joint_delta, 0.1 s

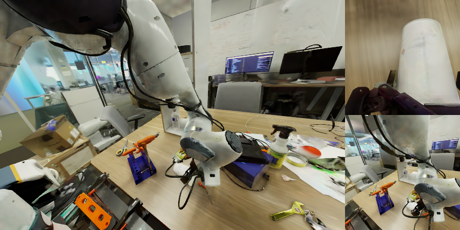R joints -25 42 -6 -117 50 134 23, 467 -176 49, 8 53 -84, 99 -13 1, 76. Camera 146 -367 552, 72 55 -42, 56 -82 -10

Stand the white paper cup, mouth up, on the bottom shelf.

R491508494514487488499499
